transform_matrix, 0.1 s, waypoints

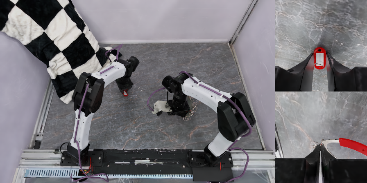R 195 -181 82, -24 2 -97, 95 22 -23, 2. L 377 122 17, 22 23 -95, 47 -87 -10, 20. Camera -164 9 963, 49 3 -87, 1 -100 -3
right matrix: -0.210 0.948 -0.241 0.195 0.975 0.221 0.017 -0.181 0.069 -0.231 -0.970 0.082; gripper: 0.002
left matrix: 0.852 0.473 0.222 0.377 0.426 -0.875 0.230 0.122 0.303 -0.102 -0.948 0.017; gripper: 0.020

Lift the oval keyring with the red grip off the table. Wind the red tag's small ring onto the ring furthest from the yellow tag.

right matrix: 0.142 0.980 -0.139 0.190 0.975 -0.115 0.189 -0.180 0.169 -0.162 -0.972 0.137; gripper: 0.000
left matrix: 0.568 0.798 0.203 0.338 0.737 -0.602 0.306 0.138 0.367 -0.024 -0.930 0.037; gripper: 0.013
